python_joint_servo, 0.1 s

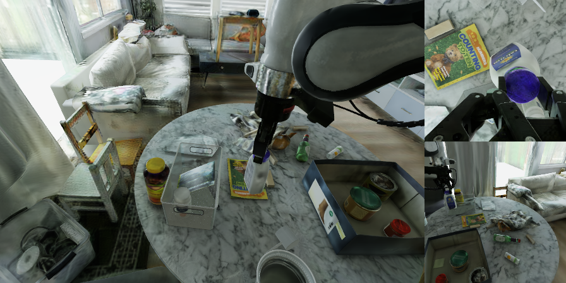R joints -4 8 18 -109 -4 118 -14, 583 133 265, 0 -1 -100, -49 87 -1, 40. Camera 366 465 595, 61 -49 -63, -60 -80 5
arm.servo_j([-0.068, 0.137, 0.314, -1.906, -0.077, 2.068, -0.244])
arm.gripper.move(0.040)

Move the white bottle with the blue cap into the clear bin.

arm.servo_j([-0.007, 0.278, 0.326, -1.684, -0.103, 1.973, -0.080])
arm.gripper.move(0.000)
